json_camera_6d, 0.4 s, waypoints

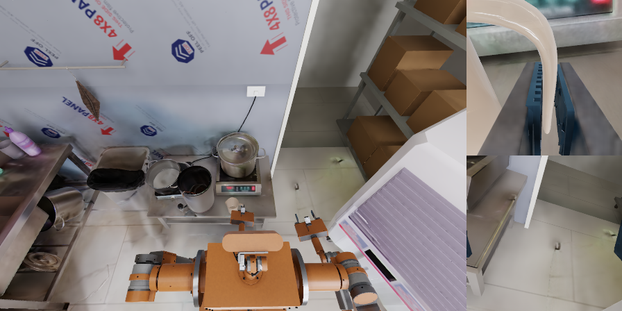R 438 366 1234, -1 -48 88, 95 -28 -14, 88. L 70 380 1481, 8 -45 89, 99 12 -3, 7. Camera 1488, -1 -62 -78
{"right": {"position": [0.438, 0.366, 1.234], "rotation": [-0.313, -0.831, -0.459, 0.950, -0.279, -0.144], "gripper": 0.088}, "left": {"position": [0.070, 0.380, 1.481], "rotation": [0.091, -0.885, -0.456, 0.993, 0.115, -0.026], "gripper": 0.007}}

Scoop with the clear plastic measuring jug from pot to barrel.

{"right": {"position": [0.436, 0.367, 1.235], "rotation": [-0.313, -0.832, -0.457, 0.950, -0.279, -0.143], "gripper": 0.088}, "left": {"position": [0.069, 0.372, 1.469], "rotation": [0.089, -0.889, -0.450, 0.993, 0.112, -0.023], "gripper": 0.000}}
